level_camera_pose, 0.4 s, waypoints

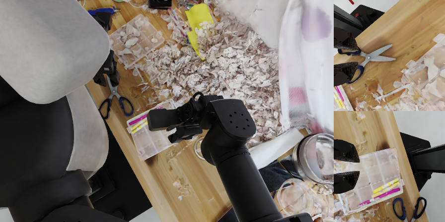R 9 848 148, -34 94 -6, -19 0 98, 17. L -196 866 319, -1 99 -15, 100 0 -8, 21. Camera 943, 0 97 25, 100 0 0
R502712287466594494481500598017 L451717330499599485600500492021

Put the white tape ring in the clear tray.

R532728268468594512533500594016 L451717330499599485600500492022
